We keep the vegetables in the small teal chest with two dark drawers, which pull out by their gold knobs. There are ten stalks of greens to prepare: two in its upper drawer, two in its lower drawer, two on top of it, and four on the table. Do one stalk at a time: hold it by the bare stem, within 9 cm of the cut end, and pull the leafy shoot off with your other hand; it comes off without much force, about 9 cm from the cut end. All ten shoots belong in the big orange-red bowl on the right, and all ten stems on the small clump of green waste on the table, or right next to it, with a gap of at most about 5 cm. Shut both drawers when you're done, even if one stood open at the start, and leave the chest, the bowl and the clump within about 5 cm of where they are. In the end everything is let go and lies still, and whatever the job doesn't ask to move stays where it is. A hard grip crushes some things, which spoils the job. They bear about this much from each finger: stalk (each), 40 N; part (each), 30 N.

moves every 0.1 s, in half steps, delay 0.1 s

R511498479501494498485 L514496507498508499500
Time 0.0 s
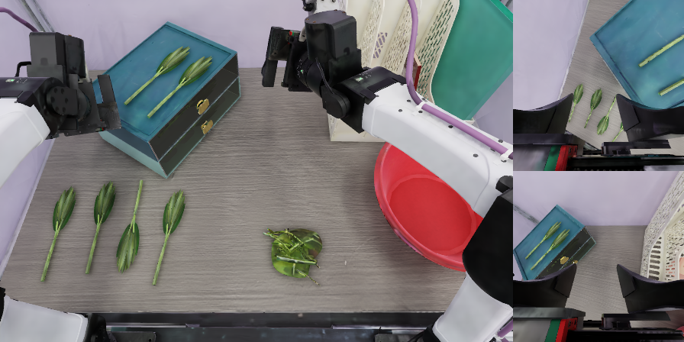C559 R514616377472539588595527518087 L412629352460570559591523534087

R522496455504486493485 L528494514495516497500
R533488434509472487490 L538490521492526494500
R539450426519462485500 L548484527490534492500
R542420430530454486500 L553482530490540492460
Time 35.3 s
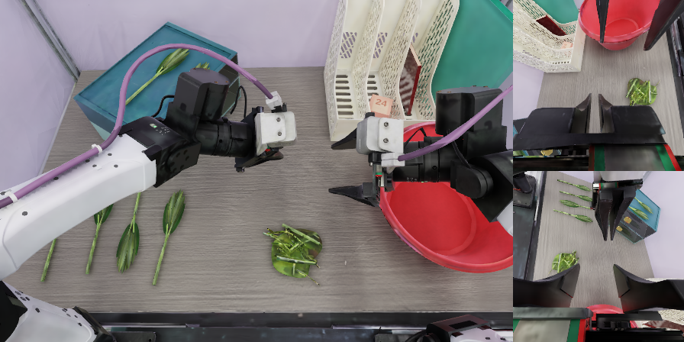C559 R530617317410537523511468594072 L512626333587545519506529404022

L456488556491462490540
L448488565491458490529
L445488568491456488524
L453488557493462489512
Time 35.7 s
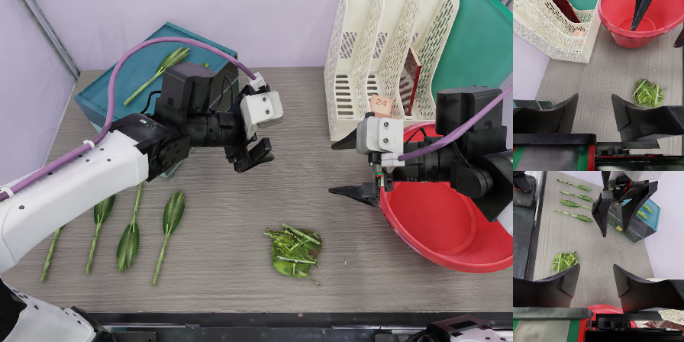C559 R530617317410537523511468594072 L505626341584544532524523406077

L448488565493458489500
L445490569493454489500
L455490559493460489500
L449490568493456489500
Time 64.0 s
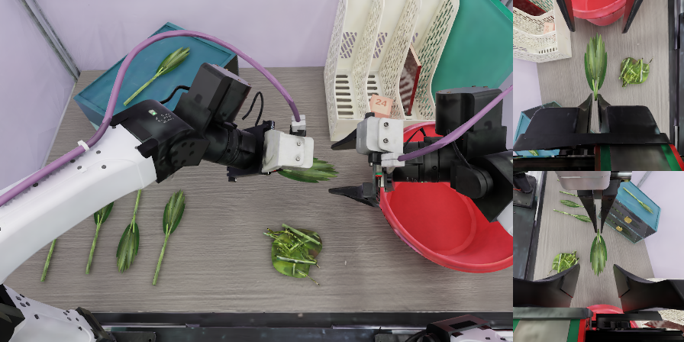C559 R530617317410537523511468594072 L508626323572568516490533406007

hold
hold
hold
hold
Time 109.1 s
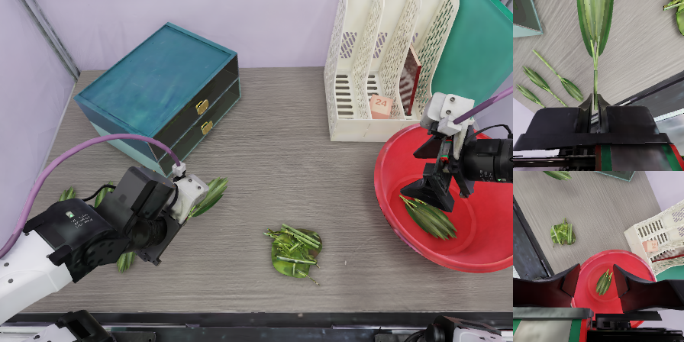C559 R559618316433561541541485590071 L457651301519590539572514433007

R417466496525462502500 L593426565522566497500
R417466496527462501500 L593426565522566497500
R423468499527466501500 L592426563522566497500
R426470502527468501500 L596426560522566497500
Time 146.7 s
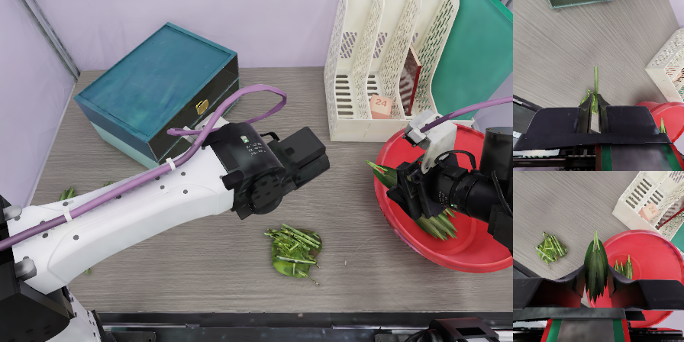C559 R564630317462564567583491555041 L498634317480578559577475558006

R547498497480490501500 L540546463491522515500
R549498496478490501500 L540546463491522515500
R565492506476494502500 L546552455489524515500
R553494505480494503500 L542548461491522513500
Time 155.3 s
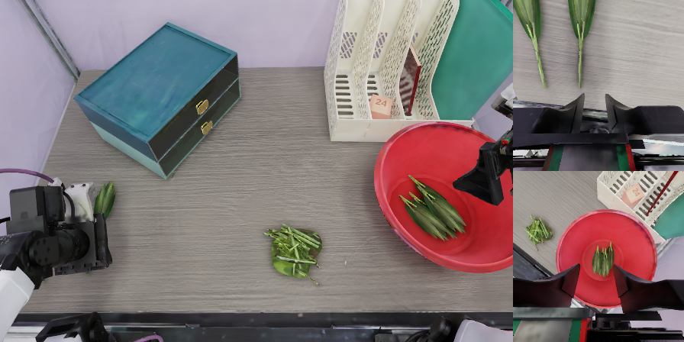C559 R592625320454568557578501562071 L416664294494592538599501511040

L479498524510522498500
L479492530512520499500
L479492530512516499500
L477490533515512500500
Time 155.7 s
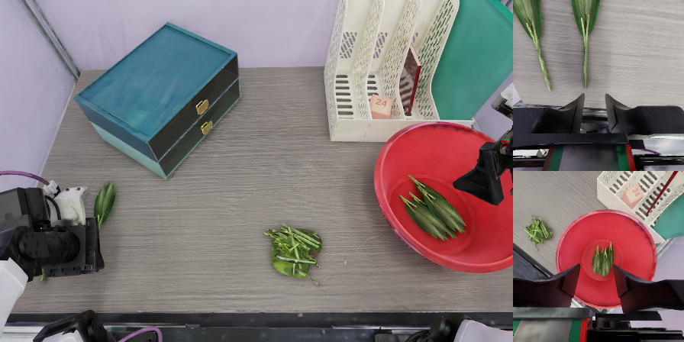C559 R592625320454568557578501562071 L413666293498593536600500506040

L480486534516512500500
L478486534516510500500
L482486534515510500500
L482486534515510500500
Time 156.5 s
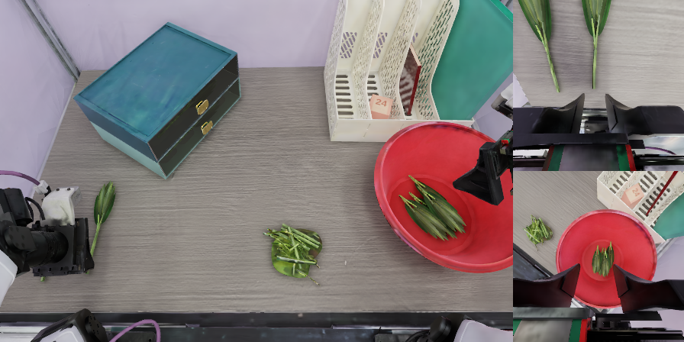C559 R592625320454568557578501562071 L408666293499594535600499504040

L494486533516508500500
L493486531515506500500
L495488530515506500500
L493488529515506500500
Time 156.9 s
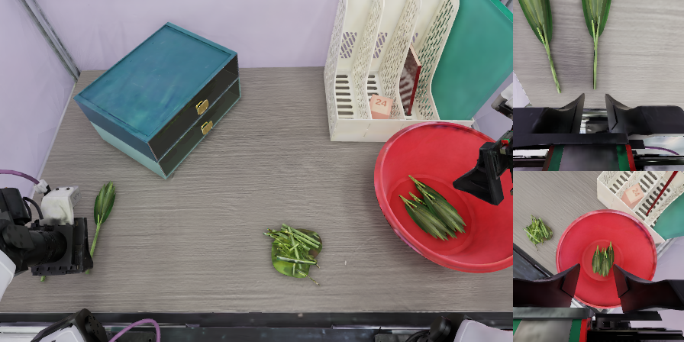C559 R592625320454568557578501562071 L408666293500593536600499502040

L494488526513504501500
L497492519511504501500
L499496511
hold
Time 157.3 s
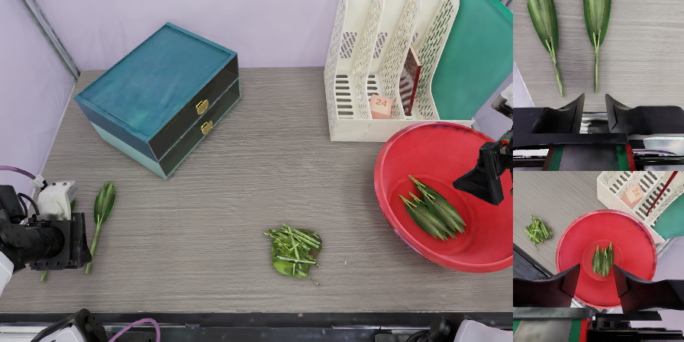C559 R592625320454568557578501562071 L407664297500591541600500500040

hold
L501502498
L501502496
L501502496
L501502496
L501502496
L501502496
L501502496
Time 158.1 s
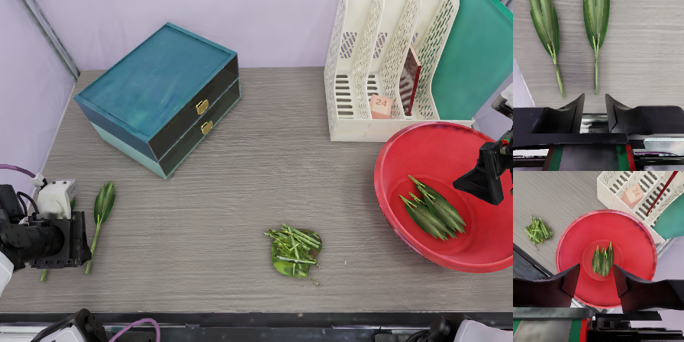C559 R592625320454568557578501562071 L407664297500591542600500499040

L501504496
L501504496
L503518495
L505530495
L505540497
L503540503
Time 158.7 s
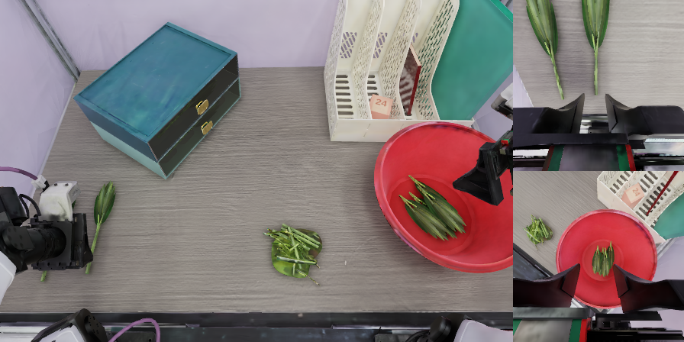C559 R592625320454568557578501562071 L407666297501591542600500499040

L499536511
L497532513
L499524511
L499520511
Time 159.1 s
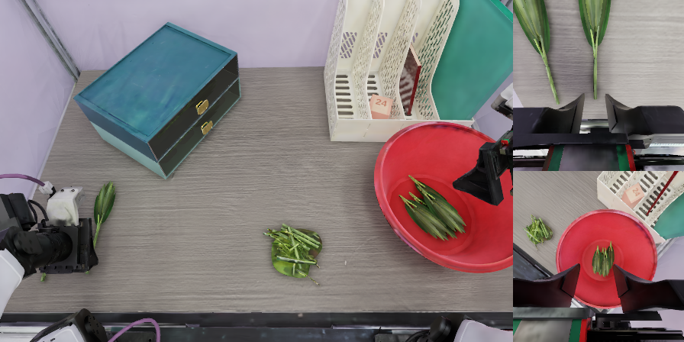C559 R592625320454568557578501562071 L407672297501591541600499500040

L500520508
L501522506
L501524506
L501524506
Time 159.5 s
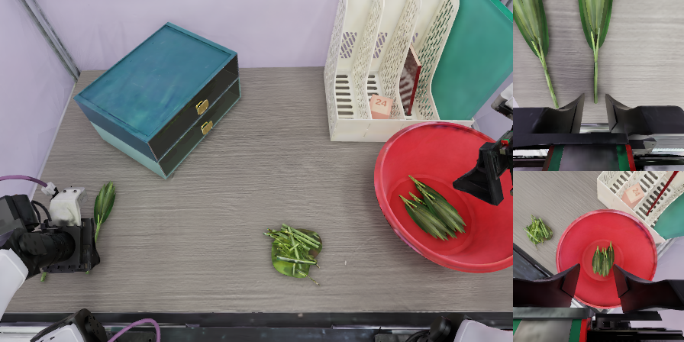C559 R592625320454568557578501562071 L407674298501591542600499500040

L501518506
L501514504
L500508502
L500508500
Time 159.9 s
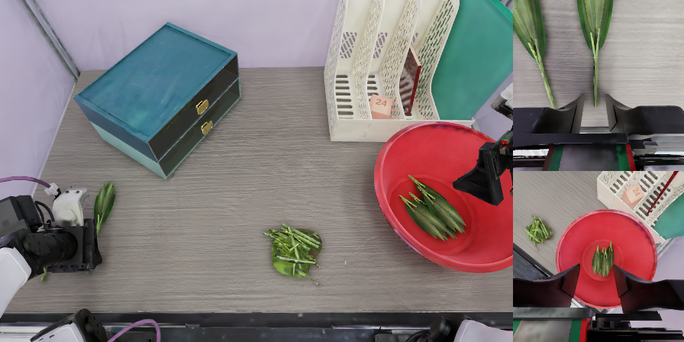C559 R592625320454568557578501562071 L407675299500590543600500500040

L501508498
L503508497
L503508497
L503506497
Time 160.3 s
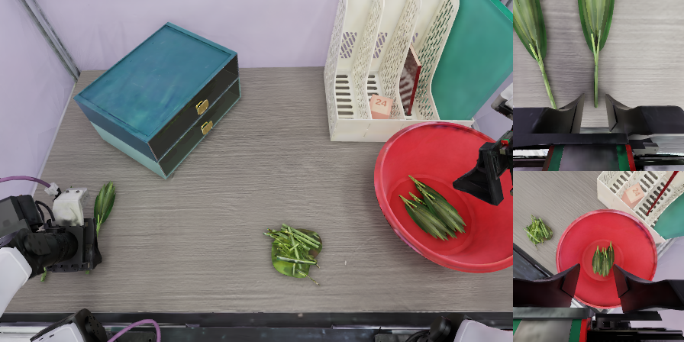C559 R592625320454568557578501562071 L407675299500590543600500500040

L503506495
L503506495
L502506493
L502506493
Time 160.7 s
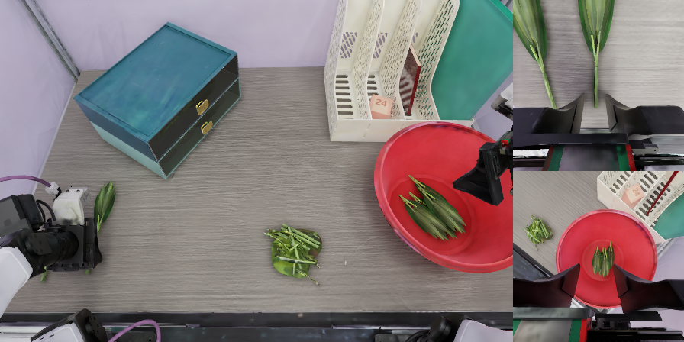C559 R592625320454568557578501562071 L407675299500590543600500500040

L502506493
L502506493
L502506493496502499492
L502504493496502499492
L502504493496502499484
L502504493496500499484
L500504492496500499484
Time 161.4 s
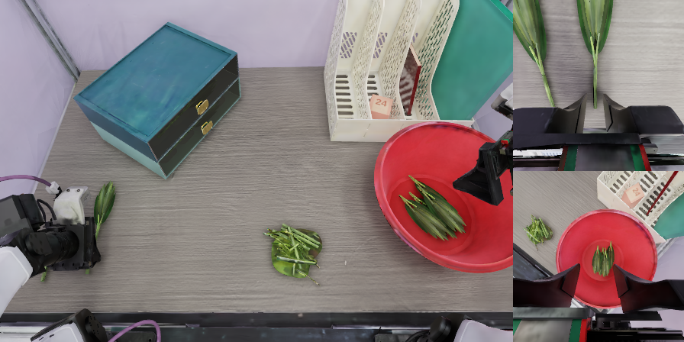C559 R592625320454568557578501562071 L407675300500590543600499500022

L500504492496500499486
L499504490496502499489
L499504490496502501494
L497504488
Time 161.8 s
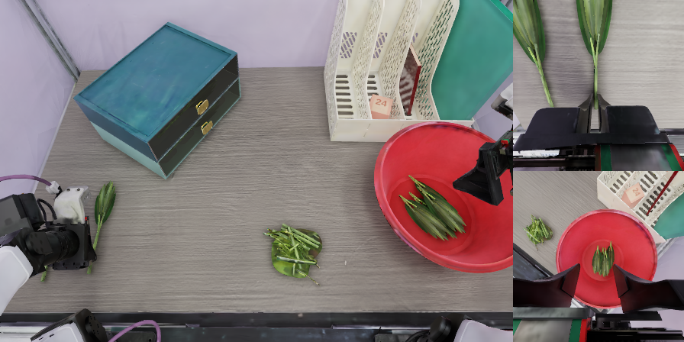C559 R592625320454568557578501562071 L408675300501590544600499500006

L498504490
L497504488
R487496499502494500500 L499492490494502501506
R472492497506488499500 L499480490
R453486495508480498500 L499450490497510503500
R440480492512474499500 L498420490499516504500
R451476492514478499500 L498420499503516503500
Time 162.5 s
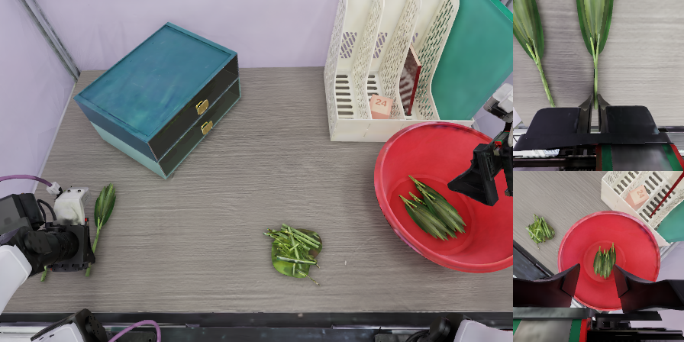C559 R588626320450568554574501567071 L408673297502592540600499497006

R452474489514480499500 L498406507509524504500
R448474488515478500500 L501404504509530502500
R442474490515476502500 L505396503509536502500
R440474490515476502500 L508384508513540503500
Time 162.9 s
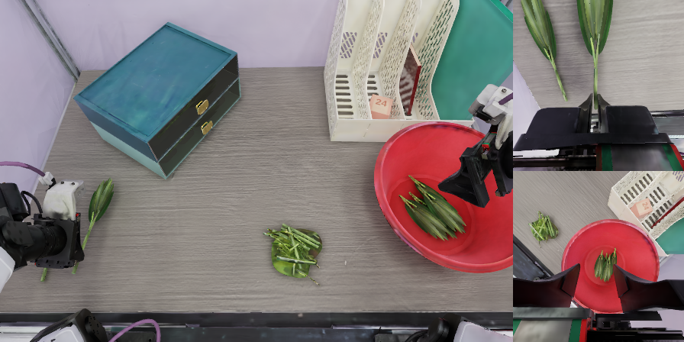C559 R582624319447567553568496573071 L406661298503591541599503487006

R440472490516476504500 L512384505513544503500
R442472490516476504500 L515390500511542501500
R442470492516474504500 L526390498510544499500
R440472492516474504500 L538392497512544499500
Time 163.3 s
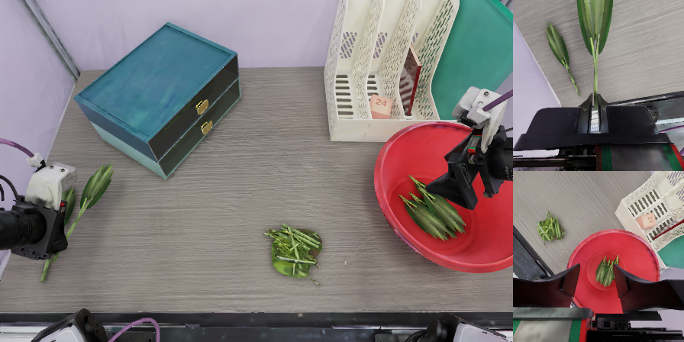C559 R576622318443565550561493579071 L406648299506590543595507471006

R442472492516474504500 L547398497512544499500
R440470490517476504500 L567410496512544499500
R442468490519476503500 L585420495512546499500
R442468492517476504500 L591428494512542499500
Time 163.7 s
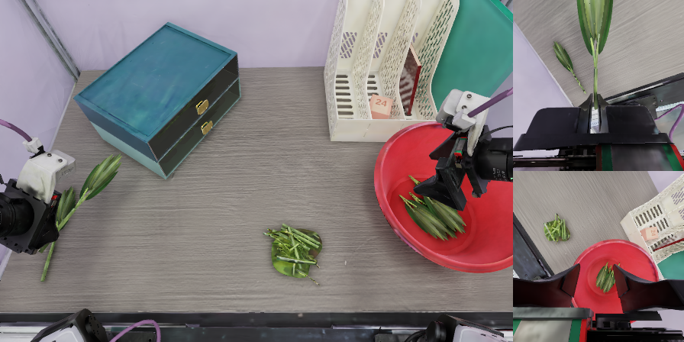C559 R569621317438564546553489584071 L411636299513589543588510453006

R445468495517476504500 L595442493512538499500
R446468497517476504500 L593454493512534499500
R446466499519476503500 L591464494513530501500
R446464499522476505500 L587466501513526501500
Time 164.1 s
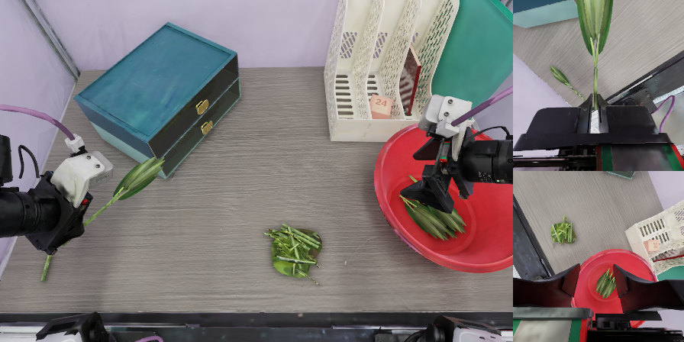C559 R562620316434563541543487589071 L426631299523588541572513432006

R446462499524476504500 L585468510515524500500
R446462499522476505500 L581470519515520500500
R444464500522476505500 L583468533518520499500
R444466500520476505500 L585466543518522498500
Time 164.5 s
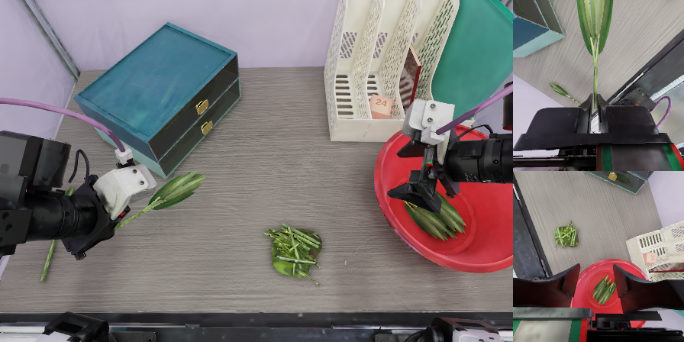C559 R555618315430561537534482592071 L439631297527589536556515419006

R447466501520476505500 L586462548522522497500
R449466501520478505500 L588458556523524494500
R451466502520480505500 L591458560523526492500
R451468504520480505500 L590458562521526493500
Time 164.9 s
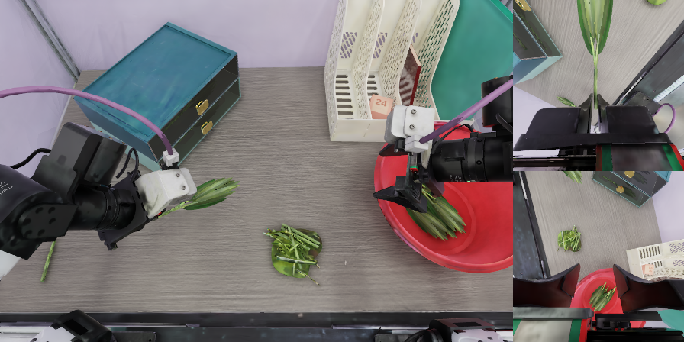C559 R547617314426559532522477595071 L453632302529590532540519410006

R456470505519482503500 L593456565523530492500
R456474507519482503500 L595456565523534492500
R461478508517484504500 L592454563522536490500
R462482512515488502500 L595456565520538491500
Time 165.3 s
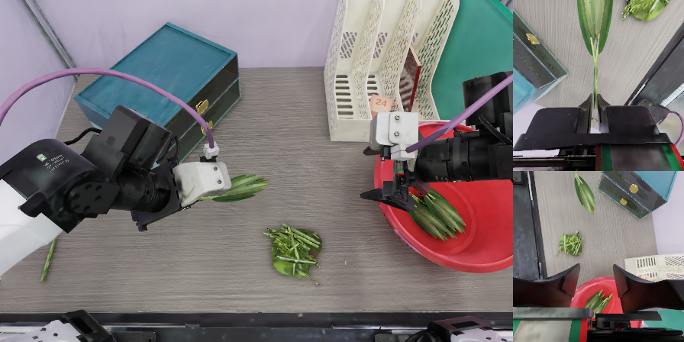C559 R540615313423557528514472595071 L465632309532590530525522406006

R462488514513492503500 L596456562520540491500
R468492514509496502500 L584456549518534489500
R473498517507500502500 L583456543517534487500
R478502518505502503500 L576456539516530488500
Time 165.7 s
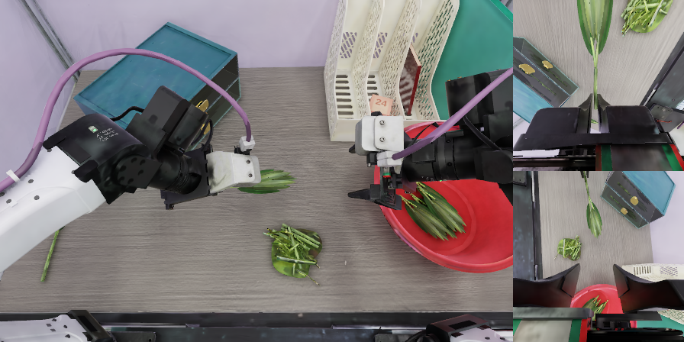C559 R536615314421556526509469595071 L474632316534590528512526404006

R481504515 L568456534513528486500
R481504515 L566458531513524486500
R485500516505504503500 L558460525511522487500
R485500516504504501500 L555458523511520487500
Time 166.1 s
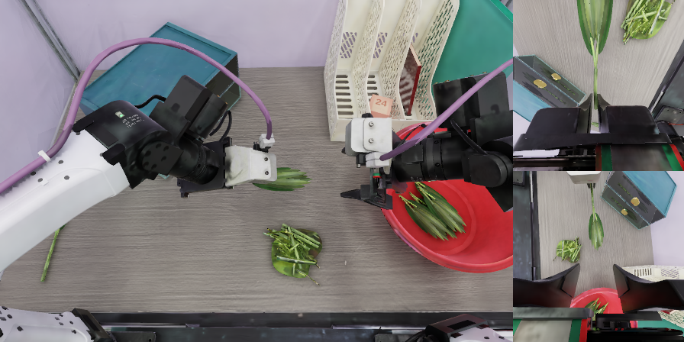C559 R533617315421556526509469595071 L481631320536589526500528404006

R487500516 L550458520511518487500
R487498514 L546460517509516485500
R489500513 L543460516509516485500
R489500513 L543460516509516485500
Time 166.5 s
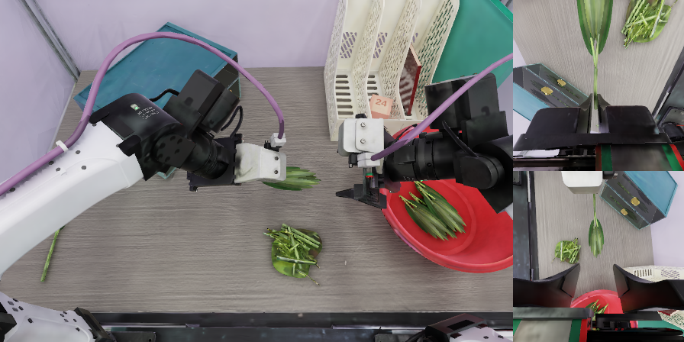C559 R532618316422557526509469595071 L484631322537589525495529405006

R489500513 L543460516509514485500
R490498511 L540460513507514486500
R492496510 L535460510507510486500
R494492508 L531460507507508486500
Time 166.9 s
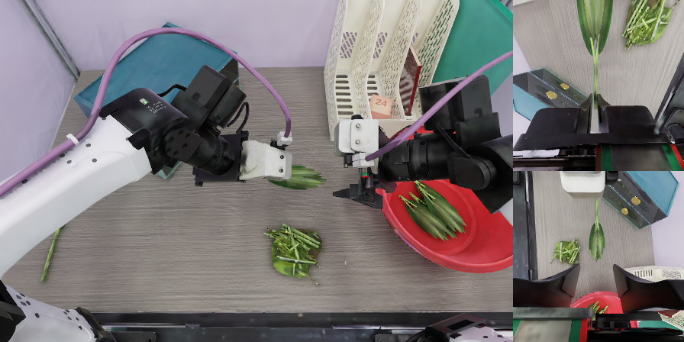C559 R531619316422557526509469595071 L487631324538589525491530405006

R494492508 L525462502505508486500
R494492508 L525462502505506486500
R494492508 L523462502505506486500
R495494505 L523464502505506486500
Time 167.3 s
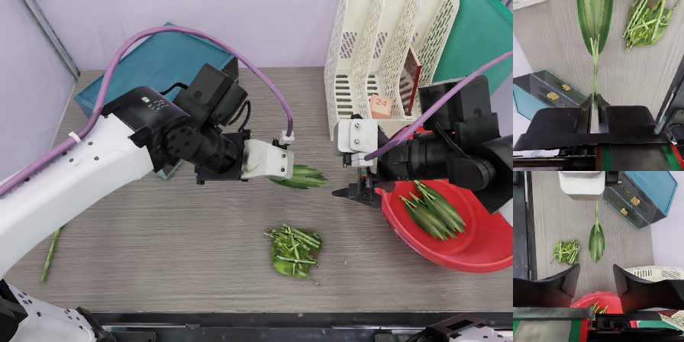C559 R531619317422556527510468594071 L488630325539589525490531405006

R497494505 L521468501505506488500
R499496502 L512480499502504493500
L506488499
L502490500
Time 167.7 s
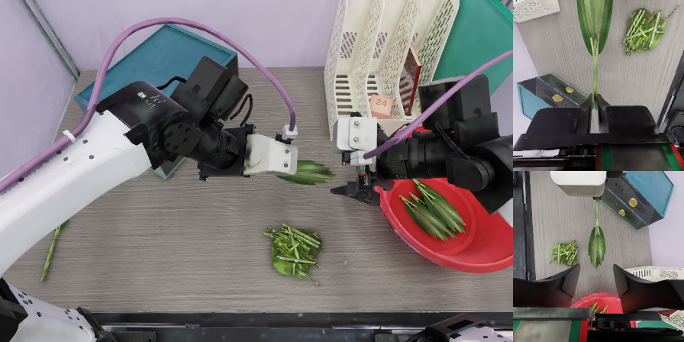C559 R531618317422556528511468594071 L490627325543587525489532406006

L500494500
L498496500
L498496500
L498496500
L498496500
L498496500
L498496500
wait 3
R493514506
R484528512
R479540516
R478548520499502502500
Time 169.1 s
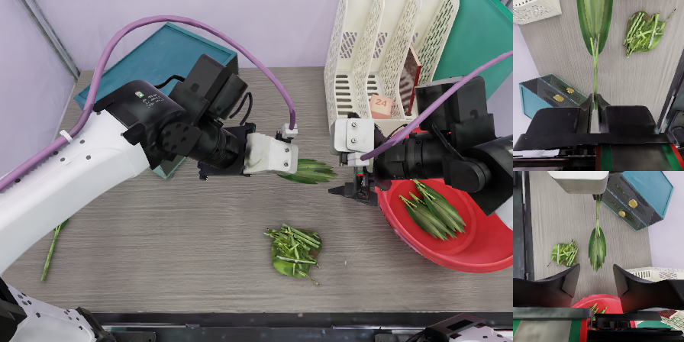C559 R529621318421556527509467594071 L491626325544586525489533406006

R481542523
R484534525
R484528525
R485526522
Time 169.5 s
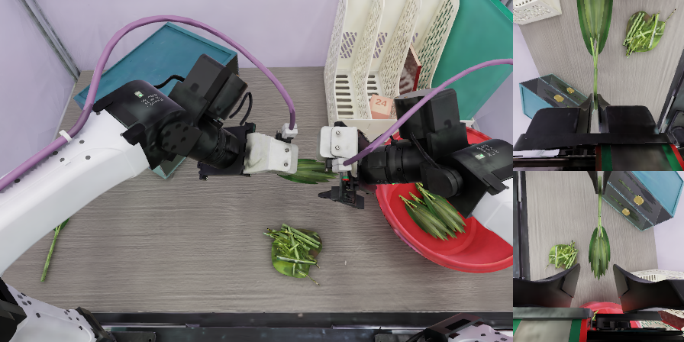C559 R526627320421555527510468594071 L491626325544586525489533406006

R488526519
R490526519
R493518514502504500494
R496512509502502500494
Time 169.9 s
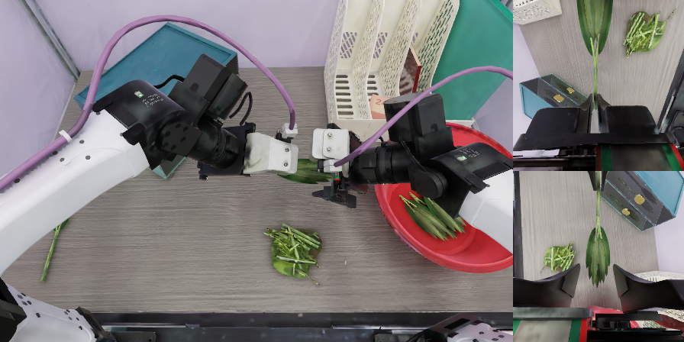C559 R525631322421555528511468594070 L491626325544586525489533406006

R498506507502502500488
R501506506500502500488
R501508504500502500488
R501508504500502500488
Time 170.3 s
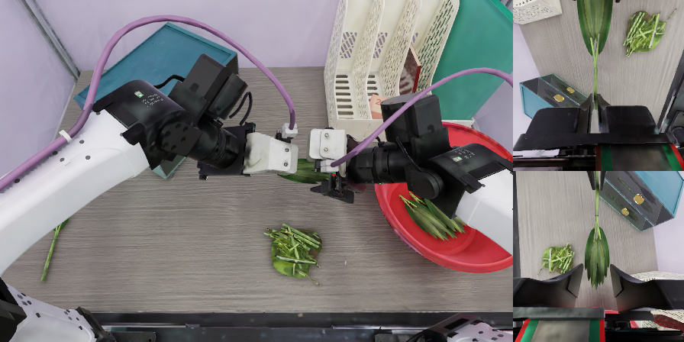C559 R524630322421555528511467594056 L491626325544586525489533406006

R500508502498502500488
R502506501498502500488
R500502500498500500488
R502502500498500500488
